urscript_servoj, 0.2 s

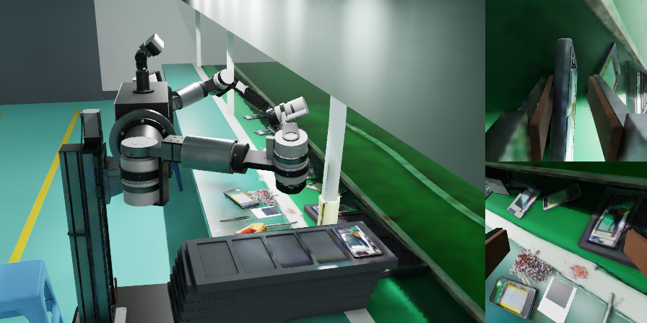R joints -1 67 17 -103 68 58 58, 526 -66 282, 47 65 -60, 55 -74 -38, 74. L joints -12 52 66 -58 143 50 43, 710 452 17, 45 -73 -52, 2 -57 82, 21. Camera 84 -1769 878, 13 93 -34, 99 -14 0
servoj([-0.0215, 1.1682, 0.2902, -1.8042, 1.1827, 1.0148, 1.0138]) # right
rq_move(0) # right
servoj([-0.2090, 0.9104, 1.1454, -1.0126, 2.5022, 0.8768, 0.7432]) # left
rq_move(182) # left

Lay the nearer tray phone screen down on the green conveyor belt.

servoj([-0.2002, 0.9110, 1.1435, -1.0040, 2.5008, 0.8807, 0.7453]) # left
rq_move(133) # left
